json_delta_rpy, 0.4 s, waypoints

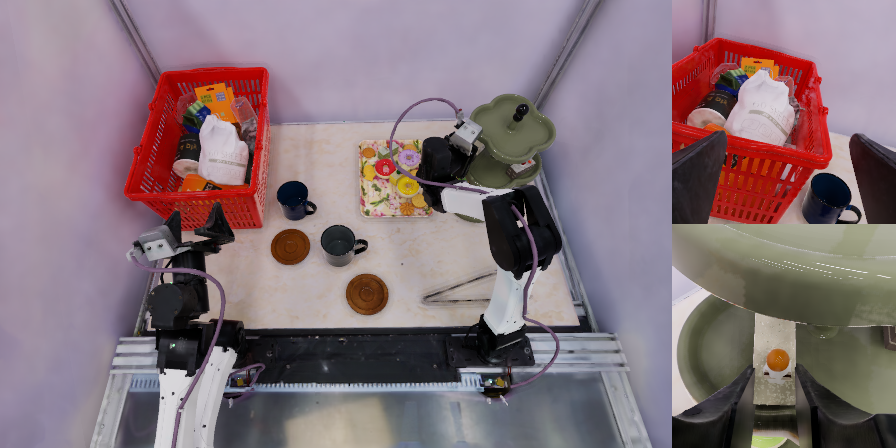R 481 -303 172, 66 -75 -9, -75 -66 2, 25. L 206 323 345, 94 15 31, 7 -97 25, 86. Camera -170 27 954, 49 3 -87, 0 -100 -4

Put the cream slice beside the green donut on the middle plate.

{"right": {"position": {"x": 0.2, "y": 0.1, "z": -0.2}, "rotation": {"roll": 0.0, "pitch": -0.1, "yaw": 0.0}, "grip": 0.42}, "left": {"position": {"x": -0.1, "y": 0.0, "z": 0.2}}}
